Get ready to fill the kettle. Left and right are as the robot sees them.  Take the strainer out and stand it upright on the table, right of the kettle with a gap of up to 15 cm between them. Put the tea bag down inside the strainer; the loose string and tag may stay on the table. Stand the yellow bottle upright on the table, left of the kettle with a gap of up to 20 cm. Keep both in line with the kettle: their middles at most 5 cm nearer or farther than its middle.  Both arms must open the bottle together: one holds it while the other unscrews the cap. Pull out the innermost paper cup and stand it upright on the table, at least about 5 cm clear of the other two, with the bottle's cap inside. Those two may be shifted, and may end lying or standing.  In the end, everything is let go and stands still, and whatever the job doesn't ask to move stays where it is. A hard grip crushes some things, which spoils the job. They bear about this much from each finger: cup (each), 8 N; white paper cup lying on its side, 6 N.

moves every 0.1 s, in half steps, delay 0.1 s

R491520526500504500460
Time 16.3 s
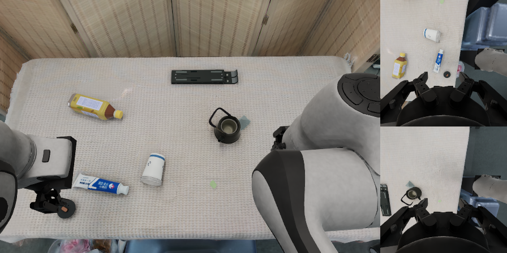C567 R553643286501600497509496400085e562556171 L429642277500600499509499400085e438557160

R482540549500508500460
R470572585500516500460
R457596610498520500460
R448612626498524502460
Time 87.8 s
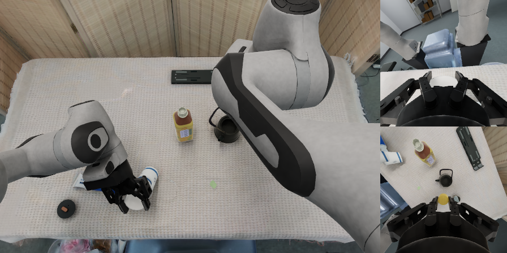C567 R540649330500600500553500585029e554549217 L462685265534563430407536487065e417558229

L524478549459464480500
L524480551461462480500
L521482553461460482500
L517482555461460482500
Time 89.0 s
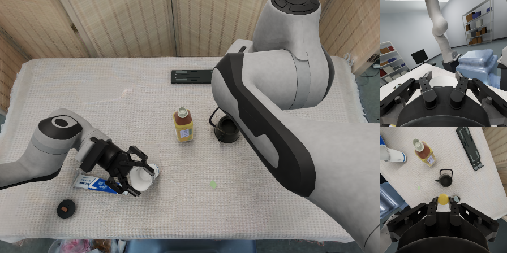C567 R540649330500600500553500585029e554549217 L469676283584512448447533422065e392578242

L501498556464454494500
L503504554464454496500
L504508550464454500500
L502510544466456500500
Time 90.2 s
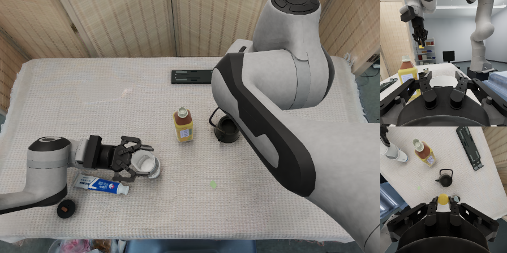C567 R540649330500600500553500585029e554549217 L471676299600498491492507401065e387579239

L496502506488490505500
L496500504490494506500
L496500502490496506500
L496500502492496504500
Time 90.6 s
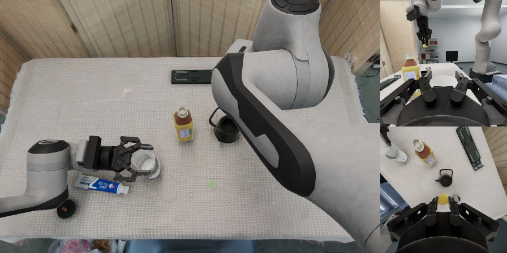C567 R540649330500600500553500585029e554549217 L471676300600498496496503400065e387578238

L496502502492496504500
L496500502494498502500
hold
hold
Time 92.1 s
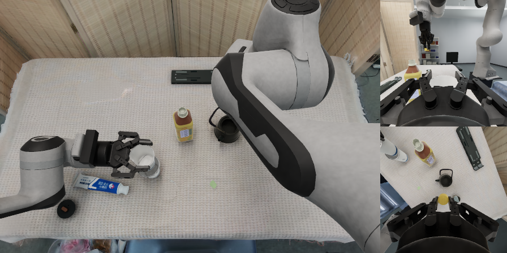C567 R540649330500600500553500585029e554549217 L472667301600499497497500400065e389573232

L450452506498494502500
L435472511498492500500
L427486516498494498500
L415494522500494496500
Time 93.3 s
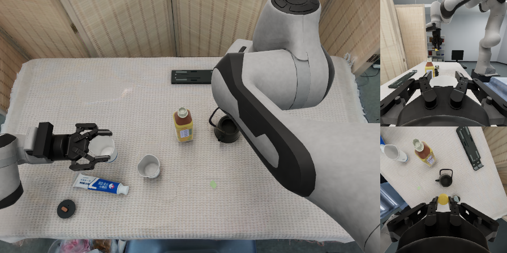C567 R540649330500600500553500585029e554549217 L442664308600503507507500400065e387571226

L457570518502502492500
L473582517502502492500
L489584513502504492500
L499580514504504494500
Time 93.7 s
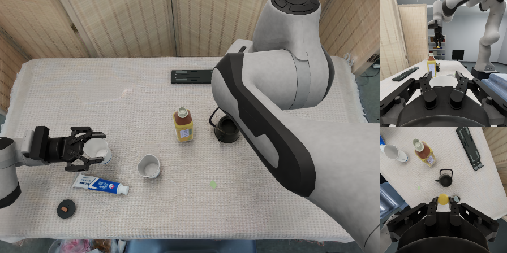C567 R540649330500600500553500585029e554549217 L436673308600502507508498400065e380578228

L501570512506504496500
L499560512506502498500
L498550510506502498500
L496536508508502498500
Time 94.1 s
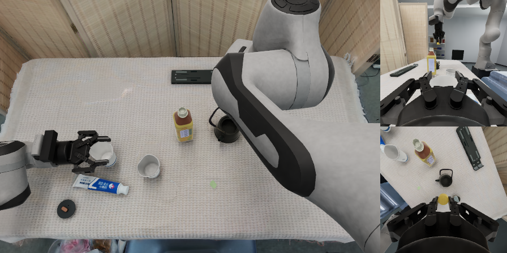C567 R540649330500600500553500585029e554549217 L436682309600500507507497400065e376586232

L496532506508502500500
L496530506508502500500
L498532506506502500500
L498534504506502500500
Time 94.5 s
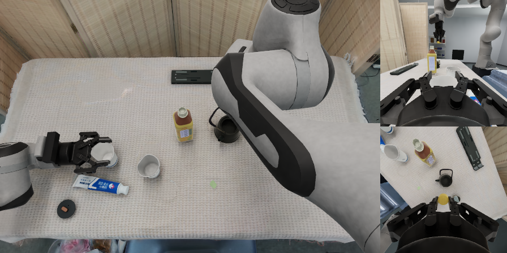C567 R540649330500600500553500585029e554549217 L436685309600500507507497400065e374589233

L498534504506502500500
L498532504508502500500
L498526504508504500500
L498520504508504500500
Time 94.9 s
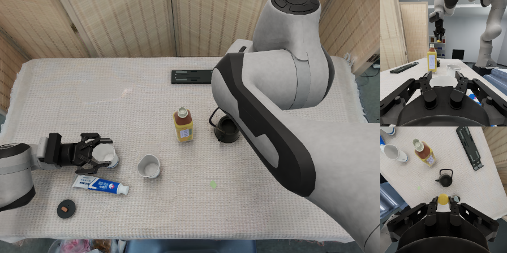C567 R540649330500600500553500585029e554549217 L436688310600500507507497400065e374591234

L498516504506502500500
L500514504506502500500
L500514502506502500500
L500512502
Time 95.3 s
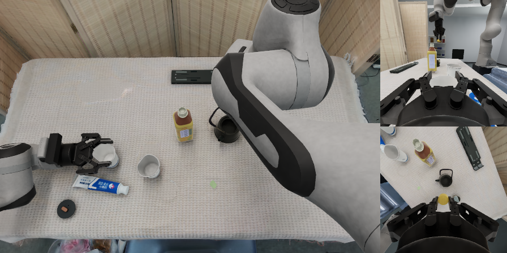C567 R540649330500600500553500585029e554549217 L436689310600500507507498400065e373592234

L500508502
hold
hold
hold
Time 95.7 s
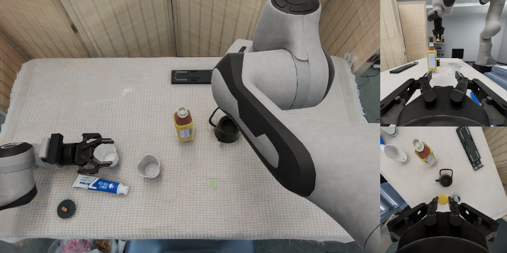C567 R540649330500600500553500585029e554549217 L436690310600500506506500400065e374593235

hold
hold
hold
hold
R464500494 L500500500500500500520
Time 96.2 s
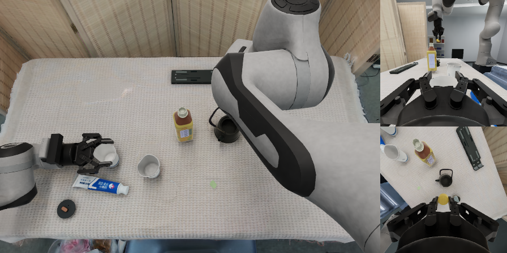C567 R540649330500600500553500585029e554549217 L436690310600500506506500400065e374593236

R426500488 L500500500500500500520
R375500478 L500500500500500500517
R337500470 L500498500500500500508
R317498467 L502496498
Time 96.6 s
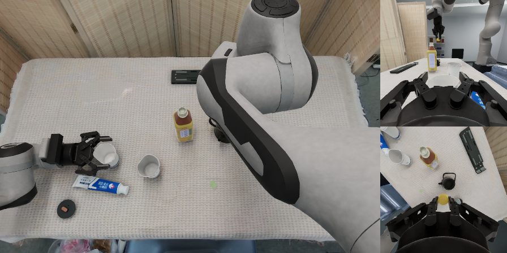C567 R530649328501600500552500585029e553550216 L435690310600500506506500400085e373593236

R313498469 L502496498
R317506475 L488484497
R319516479 L476470497
R321532485 L440452495
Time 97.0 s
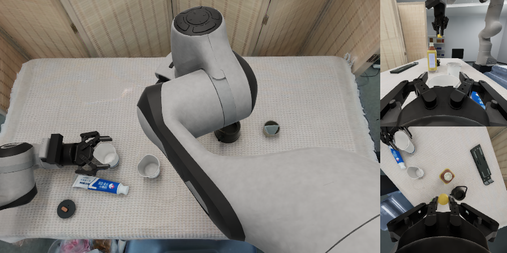C567 R499648320502600502552498585029e549550218 L435690311600500506506501400085e373593235

R318542487 L406436489
R316556491 L365432485
R314566493496502506490 L339434482494500502500
R314580495498502506490 L325440483492500502500
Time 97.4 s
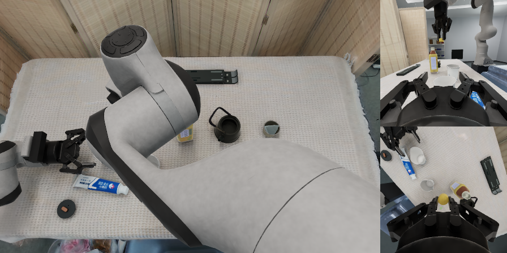C567 R477652315503600501552497586029e546552225 L422683310600499506506503400085e372591232

R312590497498502508490 L325444485492500502500
R314602497498502508490 L346452490492500500500
R316610495496502508490 L366458493494502498500
R334606498496502506490 L404470499494502496500
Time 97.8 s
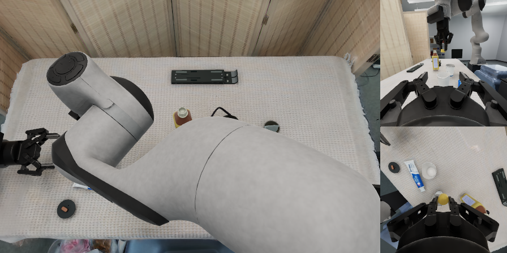C567 R453663311503600502551497586029e540559240 L397676307600502507507503400085e369592227

R352602503496504506490 L430480503494502494500
R385582510498504506490 L462490504494502494500
R411566514498504504490 L480494503494502494500e494518506
R441544517 L492494502494500496500
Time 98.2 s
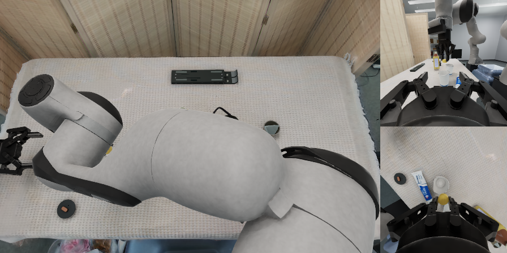C567 R435674308502600500552499586029e531569251 L386673307600502506506503400085e367595226

R461528518 L496492502494500496500
R475518515 L498490502494500498500
R483516513 L498488504494500498500
R486516509 L498490504
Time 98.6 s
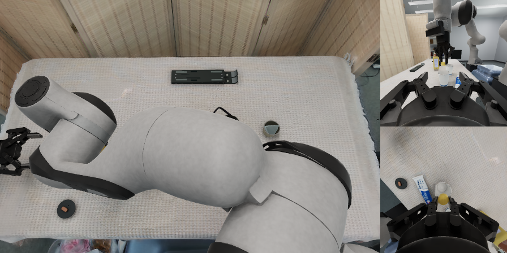C567 R430677309501600500552500585029e528572254 L386673307600501506506502400085e367596226

R486518507 L498492504
R488518505 L498494502
R490514504 L500496502
R494508502
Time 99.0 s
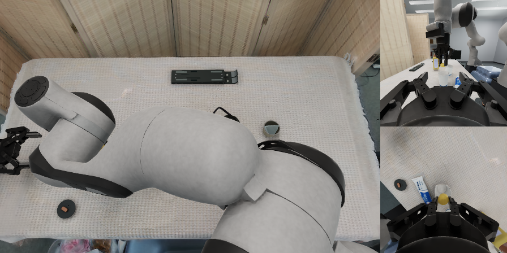C567 R429678310501600500553500585029e527574254 L386673307600500506506500400085e367596227

hold
R500496502
R500494500
R502496500
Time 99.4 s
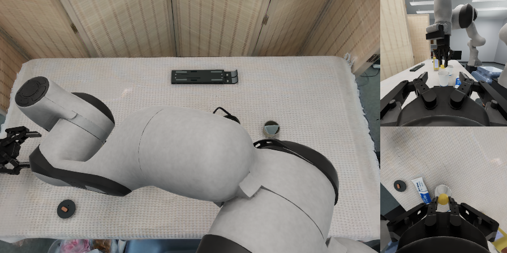C567 R428679310501600500553500585029e526575255 L386672307600500506506500400085e367596227

R502498498
R504498498
R502498498
R502498498
R504498498
R504498498
R500516494
R500530492
R498542490
R496542492
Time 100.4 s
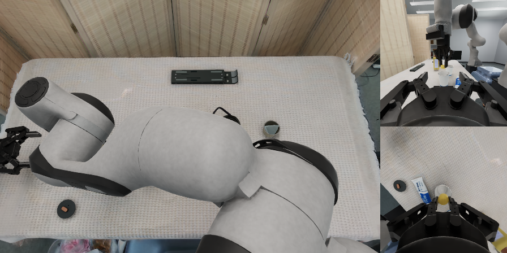C567 R429680310501600500553500585029e525575255 L386672307600500506506500400085e367596227

R496542496
R496538500
R496534502
R496532500
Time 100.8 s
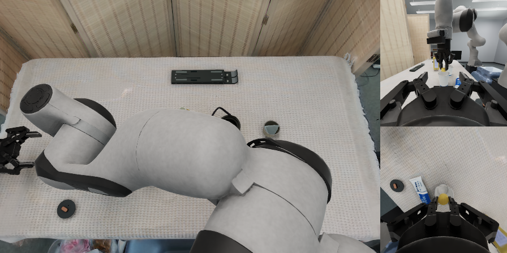C567 R429685309502600499552500585029e525576256 L386672307600500506506500400085e367596227

R496532500
R496532500
R496528500
R496522500
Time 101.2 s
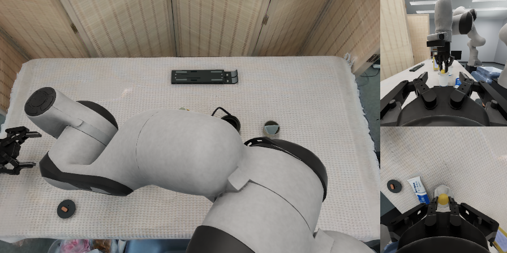C567 R429688309502600499552500585029e524578257 L386672307600500506506499400085e367596227

R496516500
R496512500
R496512500
R496510498
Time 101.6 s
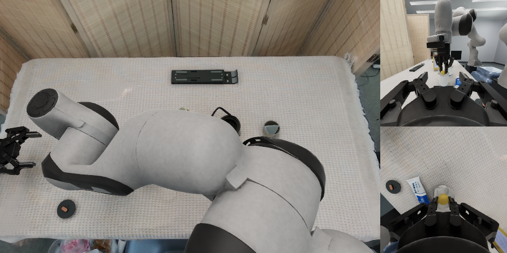C567 R428689309501600500553500585029e524578257 L386672307600500506506499400085e367596227

R498508498
R500504498
hold
hold
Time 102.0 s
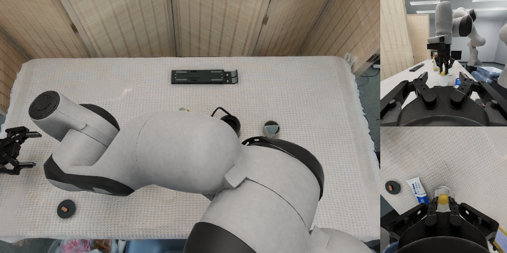C567 R428691309501600500553500585029e524579258 L386672307600500506506499400085e367596227

hold
hold
R500498502500500500514
hold
hold
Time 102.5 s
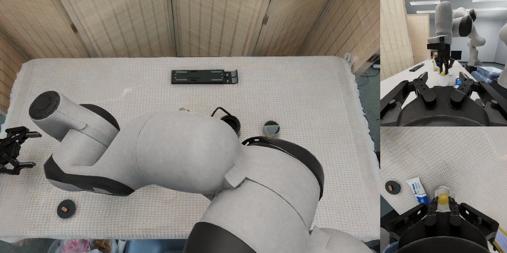C567 R428691309501600500553500585032e524579258 L386672307600500506506499400085e367596227

R500498500500500500496
R500498500500500500489
R500498500500500500491
hold
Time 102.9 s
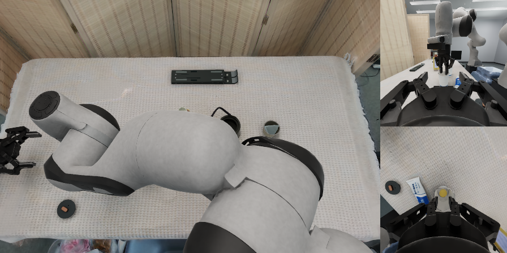C567 R428691309501600500553500585032e524578257 L386672307600500506506499400085e367596227

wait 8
R500490500
R500480500
R500460500
R502444500
R502410496
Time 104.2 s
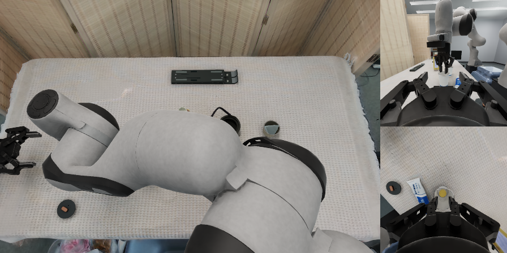C567 R428688310500600501553499585032e524577257 L386672307600500506506500400085e367596227

R506382492
R507376488494500498500
R509382488494498498500
R511412487492496498500
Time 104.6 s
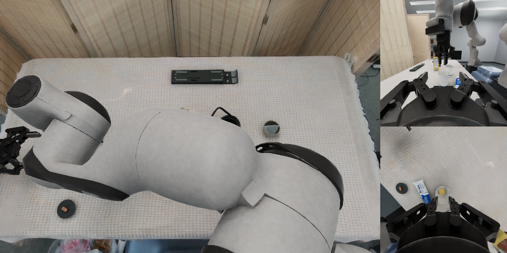C567 R427670311499600504554497584032e526572252 L386672307600500506506500400085e367596227

R511440487490496498500
R509470486490494498500
R507490486490494500500
R507498486490494500500
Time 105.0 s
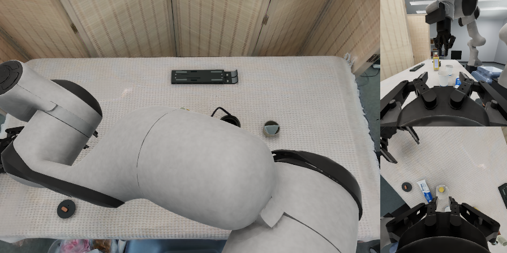C567 R427663311500600505554496584032e528569249 L386672307600500506506500400085e367596227

R507500486490496500500
R507500486490496500500
R505500486490496500500
R505500488490496498500
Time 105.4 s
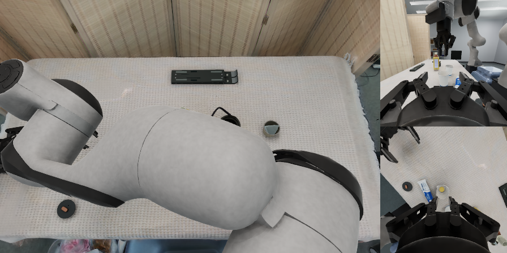C567 R428663310500600503554497584032e528569249 L386672307600500506506500400085e367596227

R502500492494496498500
hold
hold
R496500502
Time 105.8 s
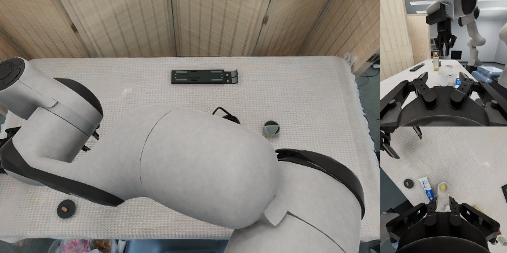C567 R429663309501600500552499585032e528569250 L386672307600500506506500400085e367596227

R496500504
R496502504
R496504502
R498504502
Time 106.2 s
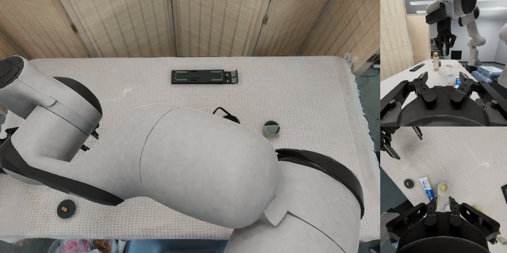C567 R428662309501600500552500585032e528569250 L386672307600500506506500400085e367596227

hold
hold
hold
hold
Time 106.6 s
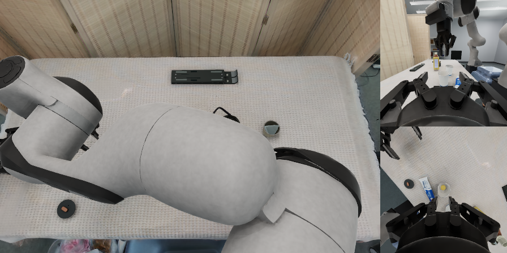C567 R428663309500600500552500585032e528570250 L386672307600500506506500400085e367596227

hold
hold
hold
hold
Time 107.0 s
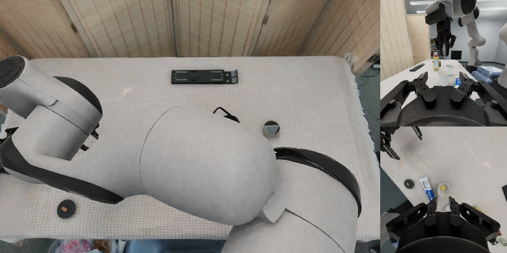C567 R428663309500600500552500585032e528570250 L386672307600500506506500400085e367596227

hold
hold
hold
hold
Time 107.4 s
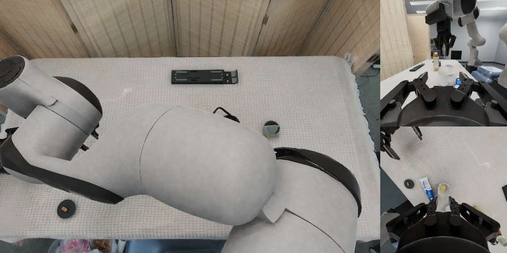C567 R428663309500600500552500585032e528570250 L386672307600500506506500400085e367596227

hold
hold
hold
hold
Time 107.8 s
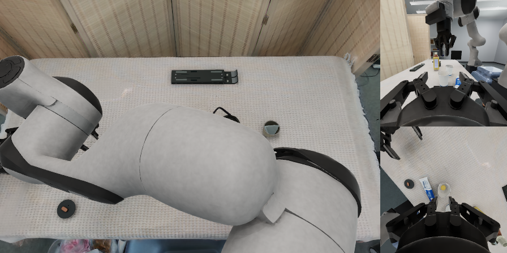C567 R428663309500600500552500585032e528570250 L386672307600500506506500400085e367596227

done
